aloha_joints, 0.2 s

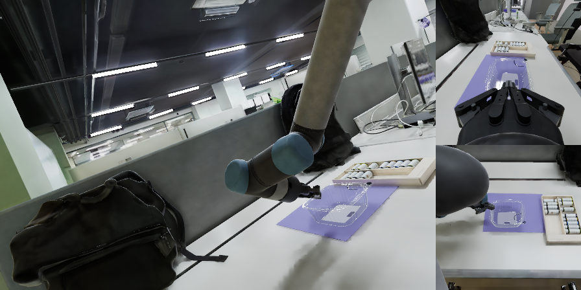R joints -165 -55 108 -127 -143 109, 531 80 106, 5 -82 -57, -100 -7 1, 1. Camera 71 598 381, 86 -51 -5, -49 -79 -37
[-2.872, -0.958, 1.891, -2.220, -2.501, 1.907, 0.02]

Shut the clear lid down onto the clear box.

[-2.885, -0.969, 1.954, -2.291, -2.504, 1.889, 0.01]
